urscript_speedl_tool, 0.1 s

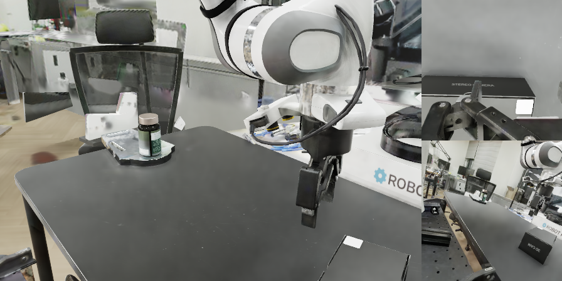R 172 326 541, -1 100 1, 52 0 85, 88. Camera 449, 0 35 94, 100 0 0

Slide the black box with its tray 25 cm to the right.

speedl(in_tool([-0.001, -0.004, -0.071, 0.00, 0.00, 0.00]), a=5)
rq_move(0)
